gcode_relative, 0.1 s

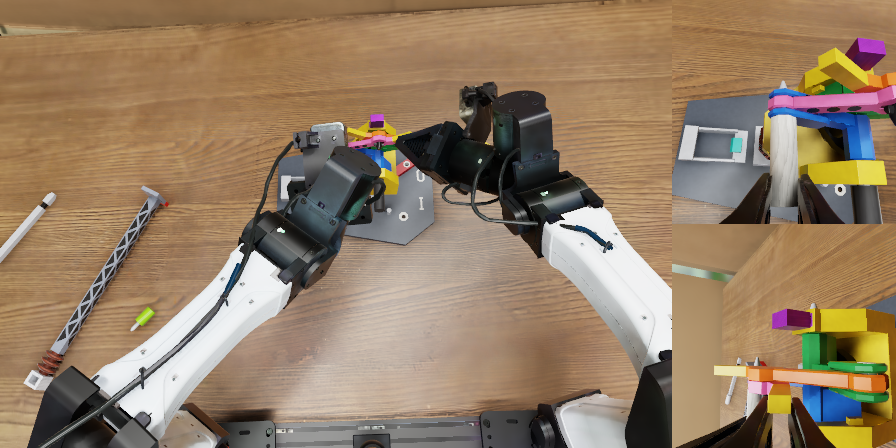R 385 -55 202, 52 71 -47, -2 -54 -84, 10. L 350 39 181, 70 -12 -70, -2 -99 15, 15. Camera 34 27 900, 33 2 -94, -4 -100 -4

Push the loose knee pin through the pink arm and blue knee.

T1 G91 G1 X-3.0 Y-5.8 Z3.3 A0.0 B-0.3 C0.1 S21.2
T2 G91 G1 X-4.5 Y-0.6 Z7.1 A-0.4 B-0.4 C0.0 S26.1
